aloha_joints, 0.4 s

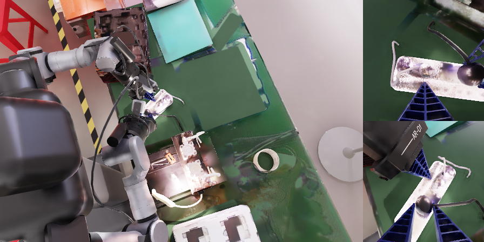R joints -42 -21 67 -117 -17 68 -59, 273 150 78, 35 62 -71, 87 -50 0, 33. L joints 5 37 2 -119 60 70 133, 321 208 46, 37 -51 -78, -82 -57 -2, 0. Camera 295 -198 1122, 9 25 -96, 94 -35 0
[0.091, 0.640, 0.026, -2.071, 1.045, 1.226, 2.319, 0.00, -0.739, -0.358, 1.174, -2.037, -0.288, 1.180, -1.034, 0.32]

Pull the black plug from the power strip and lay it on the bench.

[0.102, 0.680, 0.082, -2.130, 1.094, 1.281, 2.279, 0.18, -0.735, -0.349, 1.143, -2.016, -0.262, 1.199, -0.992, 0.00]
